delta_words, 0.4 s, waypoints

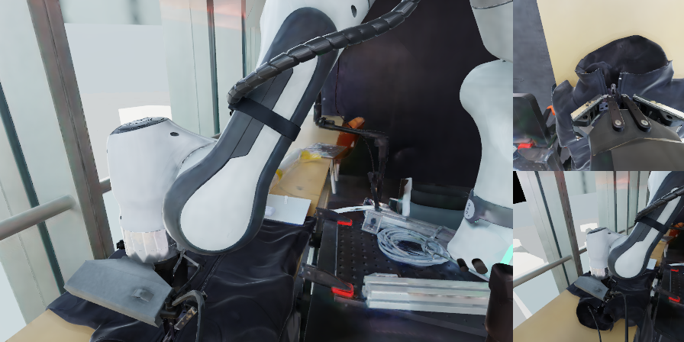R -142 396 319, 0 100 0, -94 0 34, 12. Camera 448, 0 34 94, 100 0 0

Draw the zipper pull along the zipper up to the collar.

R right 2 down 2 near 3 tipaway 0 close 12
